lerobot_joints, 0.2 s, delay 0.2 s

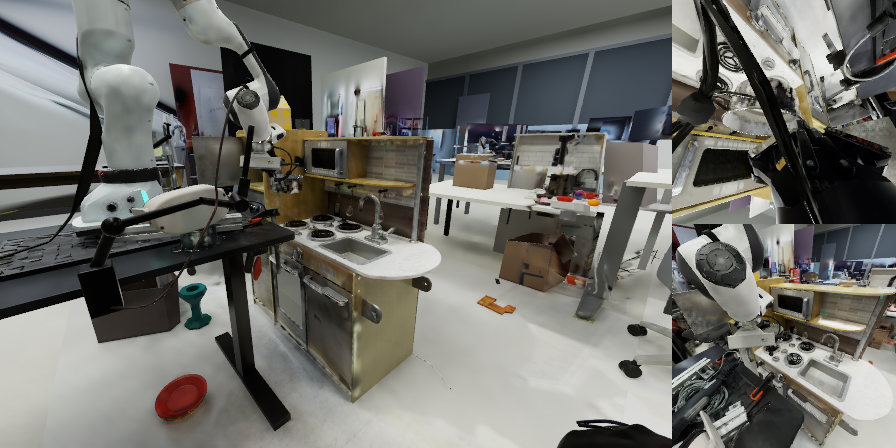R joints 21 2 -25 -155 98 144 -144, 440 53 277, 43 54 -72, -77 64 3, 5. Camera -49 -955 404, 60 74 -29, 78 -63 0
{"j1.pos": 21.1, "j2.pos": 1.8, "j3.pos": -25.1, "j4.pos": -155.0, "j5.pos": 97.8, "j6.pos": 144.2, "j7.pos": -144.0, "grip.pos": 6}

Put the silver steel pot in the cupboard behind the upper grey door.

{"j1.pos": 25.8, "j2.pos": -6.1, "j3.pos": -19.8, "j4.pos": -160.9, "j5.pos": 102.5, "j6.pos": 150.4, "j7.pos": -145.4, "grip.pos": 0}
